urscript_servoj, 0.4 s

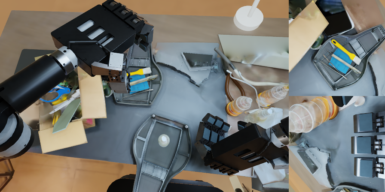R joints 152 -66 -144 -32 92 93 -152, 490 -166 51, 84 -4 -53, 12 -96 26, 24, tips -111 -69 128, -97 -97 126, -72 -114 125, -51 -134 119. L joints -145 -50 -6 79 -160 28 -82, 589 140 195, -19 15 -97, 98 9 -17, 114, tips -113 44 143, -159 172 128, -135 195 128, -108 213 121. Camera 387 39 613, 31 10 -95, 8 -99 -8
servoj([2.6586, -1.1497, -2.5204, -0.5561, 1.6137, 1.6243, -2.6484]) # right
rq_move(202) # right
set_thumb([-0.111, -0.069, 0.128]) # right
set_index([-0.097, -0.097, 0.126]) # right
set_middle([-0.072, -0.114, 0.125]) # right
set_ring([-0.051, -0.134, 0.119]) # right
servoj([-2.5374, -0.8738, -0.1025, 1.3730, -2.7843, 0.4831, -1.4367]) # left
rq_move(0) # left
set_thumb([-0.113, 0.044, 0.143]) # left
set_index([-0.159, 0.172, 0.128]) # left
set_middle([-0.135, 0.195, 0.128]) # left
set_ring([-0.108, 0.213, 0.121]) # left

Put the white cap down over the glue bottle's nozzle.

servoj([2.6453, -1.1581, -2.5206, -0.5223, 1.6139, 1.6058, -2.6847]) # right
rq_move(203) # right
set_thumb([-0.111, -0.068, 0.128]) # right
set_index([-0.098, -0.098, 0.126]) # right
set_middle([-0.073, -0.115, 0.126]) # right
servoj([-2.5380, -0.8738, -0.1014, 1.3728, -2.7837, 0.4832, -1.4381]) # left
set_ring([-0.107, 0.213, 0.121]) # left
